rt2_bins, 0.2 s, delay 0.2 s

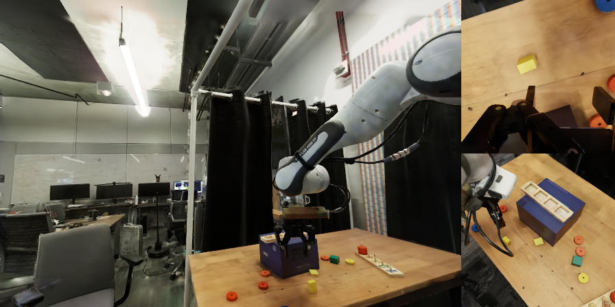R 484 35 119, 1 1 -100, 41 91 1, 60. Camera -67 520 395, 90 -41 14, -41 -91 -4

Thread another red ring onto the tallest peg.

0 137 147 116 127 129 129 70
